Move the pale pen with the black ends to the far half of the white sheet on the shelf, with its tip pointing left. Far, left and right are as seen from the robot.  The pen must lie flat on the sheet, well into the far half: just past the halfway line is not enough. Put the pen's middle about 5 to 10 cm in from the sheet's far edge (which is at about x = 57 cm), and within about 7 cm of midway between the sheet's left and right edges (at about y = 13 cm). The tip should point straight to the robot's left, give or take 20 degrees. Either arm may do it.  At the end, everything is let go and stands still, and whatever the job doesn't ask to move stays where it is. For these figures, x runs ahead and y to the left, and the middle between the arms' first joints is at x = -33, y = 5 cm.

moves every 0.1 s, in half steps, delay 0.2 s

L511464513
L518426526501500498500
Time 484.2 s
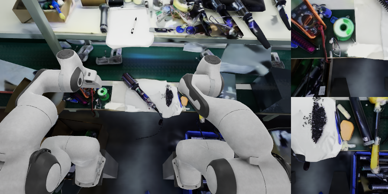C561 R570704370500600499600500498078e567617255 L415700373500600503600500497078e415618256

L534390542
L547370554501498496500
L561368566499498494500
L568374574497498493500
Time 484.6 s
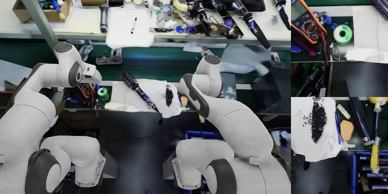C561 R570704370500600499600500498078e567617255 L417690377500600505600500497078e415618256

L572386585496498492500
L575394594495498494500
L579404602495498494493
L584410608493496493493
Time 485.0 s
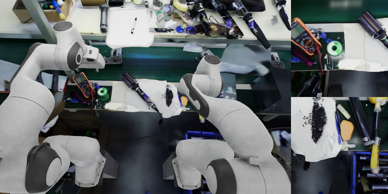C561 R570704370500600499600500498078e567617255 L426668388502600509600498497078e415615264

L581428603493496493490
L574442596493498493500
L567452588495498494500
L550468564494498495500
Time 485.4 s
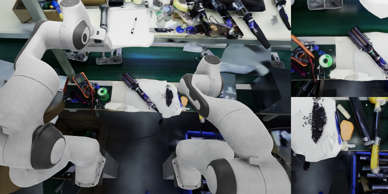C561 R570704370500600499600500498078e567617255 L437656402504599510600496498064e416612278

L550470561494498495495
L553472563494498495495
L561468572496498495500
L551476559496498495500
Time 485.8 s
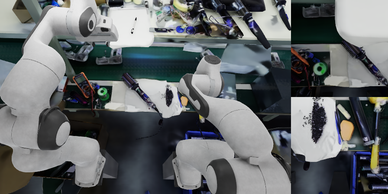C561 R570704370500600499600500498078e567617255 L443651412505599510600495498055e418611289

L553482563495498496496
L555484567495498496500
L561484576495498496500
L550488564495498496500
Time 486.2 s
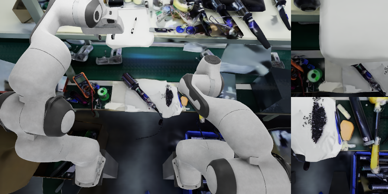C561 R570704370500600499600500498078e567617255 L450647420507599510600493498049e419612299

L552494568
L554498572
L558498580497498500500
L546500566
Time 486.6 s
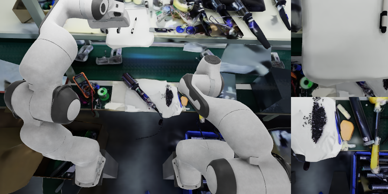C561 R570704370500600499600500498078e567617255 L457646428509599510600491498049e421614309

L547506569
L549510572
L556514580498496503500
L546512566
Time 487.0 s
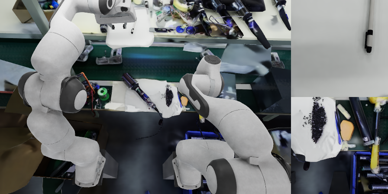C561 R570704370500600499600500498078e567617255 L465646439511599510599490498049e424618322

L545520567
L542524565
L540524564
L539524558
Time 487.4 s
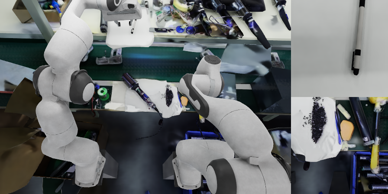C561 R570704370500600499600500498078e567617255 L472649448511599510599489499049e427625333

L530518547
L525516538
L519514531
L516512526
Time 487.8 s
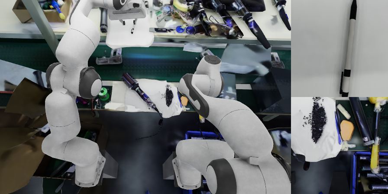C561 R570704370500600499600500498078e567617255 L477652455511599509599489499049e431632341

L514512522
L512512521
L511512518
L510514517
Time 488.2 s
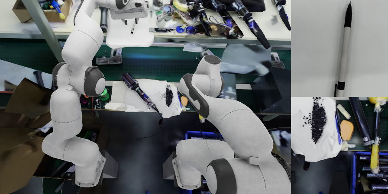C561 R570704370500600499600500498078e567617255 L479654458511599509599489499049e433637346

L508512516
L506510512
L504506508
L502504504
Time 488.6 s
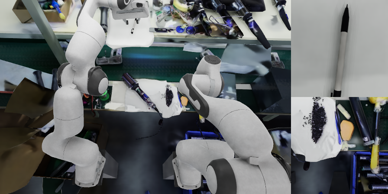C561 R570704370500600499600500498078e567617255 L480655460511599509599489498049e434640349

hold
hold
hold
hold
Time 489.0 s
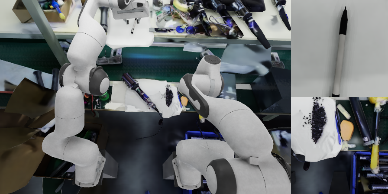C561 R570704370500600499600500498078e567617255 L480655460511599509599489499049e435642350

hold
hold
hold
hold
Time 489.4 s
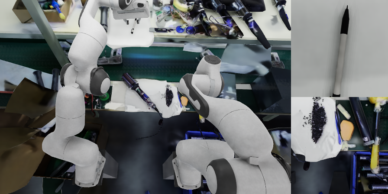C561 R570704370500600499600500498078e567617255 L481656460509599509600491500049e435643350

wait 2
L500504503501504498500
L500510507501508498500
L501512508501510498500
L502516511501514498500
L502518514501516498500
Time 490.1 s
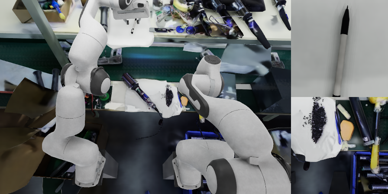C561 R570704370500600499600500498078e567617255 L480656460509599509600491499049e436643351

L501516516501516498500
L501516516501516498496
L502516514501514498500
L502516511500514500500
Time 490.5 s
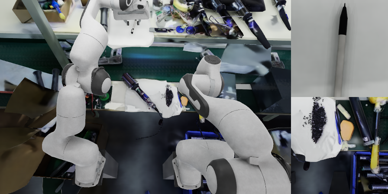C561 R570704370500600499600500498078e567617255 L481659462509599508599491494049e436645352

L501516508498512499495
L501516506498512499495
L503516507498510499495
L501516506498508499496
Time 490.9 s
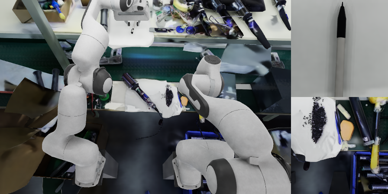C561 R570704370500600499600500498078e567617255 L481661463509599507599491491038e436647354

L501516506498508499500
L502516504498508499500
L502514501500508500505
L500514500500506500500
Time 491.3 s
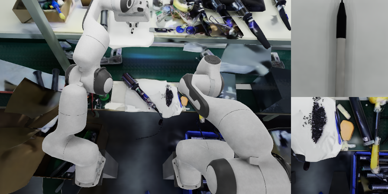C561 R570704370500600499600500498078e567617255 L481664464509599506599492490027e437649355

L500514497
L498516496
L498516496
L496522495
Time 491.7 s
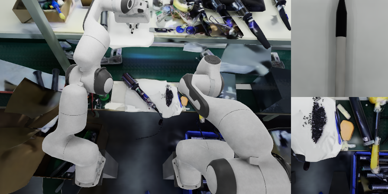C561 R570704370500600499600500498078e567617255 L481666464509599505599492489029e437649354

L496526492
L496530492
L500500500500500500500
hold
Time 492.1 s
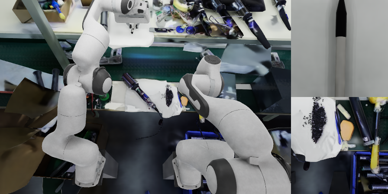C561 R570704370500600499600500498078e567617255 L481666464509599507599492489029e436647353

hold
hold
L502502501500500500495
L502502501500500500495
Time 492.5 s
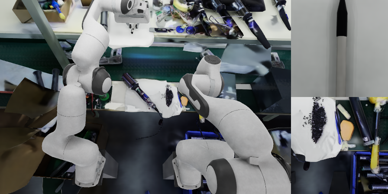C561 R570704370500600499600500498078e567617255 L481665463509599506599492489029e436646353

L502502501500500500495
L502502501500500500491
L502500501501500498491
L503500500501500498492
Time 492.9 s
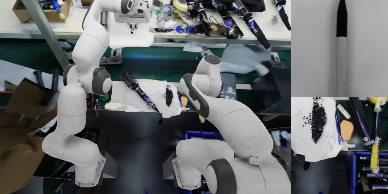C561 R570704370500600499600500498078e567617255 L481666464508599506599492489017e436647353

L501500498501500498495
L500500500501500498495
L500500500500500500495
L500500500500500500495
